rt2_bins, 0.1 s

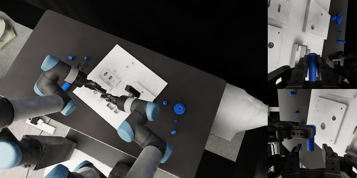R 406 -27 119, 0 82 -57, 0 -57 -82, 35. L 433 13 111, 0 -82 -57, 0 -57 82, 14. Camera 269 -231 1130, 22 9 -97, 39 -92 0

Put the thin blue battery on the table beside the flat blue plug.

0 128 128 128 128 128 128 152 128 128 128 128 128 128 255
